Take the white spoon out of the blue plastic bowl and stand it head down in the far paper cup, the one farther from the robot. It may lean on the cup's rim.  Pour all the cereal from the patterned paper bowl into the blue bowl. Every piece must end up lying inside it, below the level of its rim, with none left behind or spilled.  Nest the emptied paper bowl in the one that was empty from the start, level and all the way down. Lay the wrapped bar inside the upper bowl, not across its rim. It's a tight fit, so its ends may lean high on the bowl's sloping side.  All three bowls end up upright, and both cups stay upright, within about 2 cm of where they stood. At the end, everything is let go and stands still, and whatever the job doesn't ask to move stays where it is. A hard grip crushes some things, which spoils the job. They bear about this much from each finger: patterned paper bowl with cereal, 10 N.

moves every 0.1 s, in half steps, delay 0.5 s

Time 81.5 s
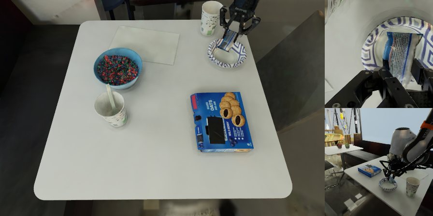C564 R561625381489598482585500448039e556476466

R506536487
R506534487
R506534487495502496490
R506530487495502496490
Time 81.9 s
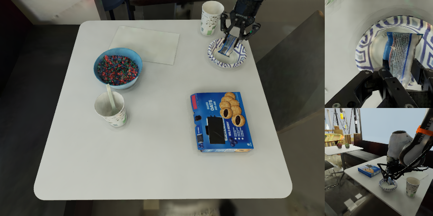C564 R562629379488598482586501449039e558480463

R505526488495502496490
R505520488495502496490
R506516487497502495490
R506514487497502495490
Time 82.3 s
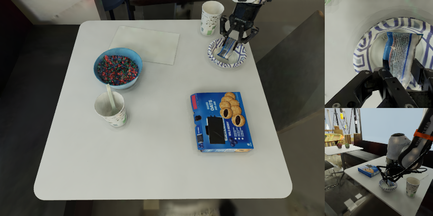C564 R562633379488598483586502448039e559482461

R505514488497502495490
R502512491
R499510494498498499515
R501506496500498500515
